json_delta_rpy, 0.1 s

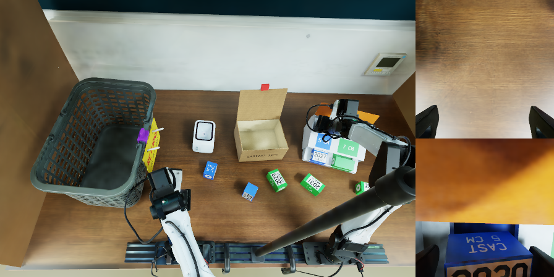R 482 -325 106, 59 -16 -79, -25 -97 0, 74. L 166 294 104, 42 1 -91, 2 -100 0, 75. Camera -119 211 940, 54 -3 -84, 0 -100 4

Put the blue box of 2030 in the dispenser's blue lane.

{"right": {"position": {"x": -3.8, "y": 1.0, "z": 11.4}, "rotation": {"roll": 0.0, "pitch": -0.1, "yaw": -0.2}, "grip": 0.75}}
